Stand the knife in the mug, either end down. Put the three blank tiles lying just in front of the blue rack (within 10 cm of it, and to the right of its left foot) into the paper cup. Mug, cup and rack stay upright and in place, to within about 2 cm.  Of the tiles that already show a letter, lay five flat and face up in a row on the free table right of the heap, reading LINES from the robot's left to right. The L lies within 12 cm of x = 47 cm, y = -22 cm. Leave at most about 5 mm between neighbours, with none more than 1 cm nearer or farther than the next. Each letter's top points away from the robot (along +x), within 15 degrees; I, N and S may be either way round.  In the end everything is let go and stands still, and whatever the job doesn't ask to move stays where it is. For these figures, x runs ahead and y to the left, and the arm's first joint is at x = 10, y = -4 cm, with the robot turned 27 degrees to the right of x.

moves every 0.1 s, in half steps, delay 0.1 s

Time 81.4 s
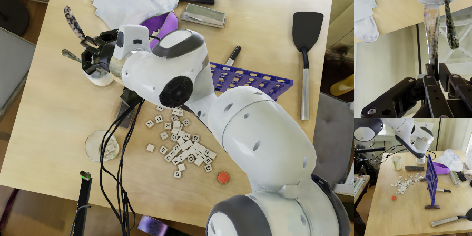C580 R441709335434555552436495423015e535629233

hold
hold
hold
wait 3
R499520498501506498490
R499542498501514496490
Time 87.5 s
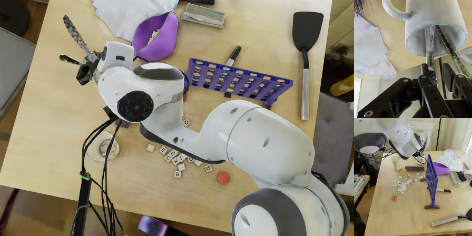C580 R442728331456571555420498440025e543634233

R598498435470512475506
R611540444457516464506
R622574453446518457500
R623590455442518456500
R617592457439516461500e493504504
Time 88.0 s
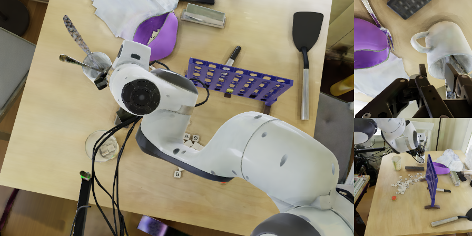C580 R461735324476589539413498451031e547625227

R612592462436516466500e486522516
R598588473440514471500
R585588485445514476500
R550586494460508484500
R525584499473504491500
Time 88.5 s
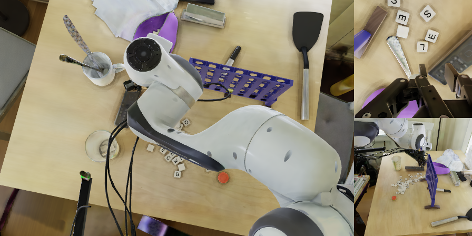C580 R482750318498600507407501463031e547629229

R503562503482500497500
R497538503487498499500
R495518504491496498500
R497504505493496498500
R497500503495496497500
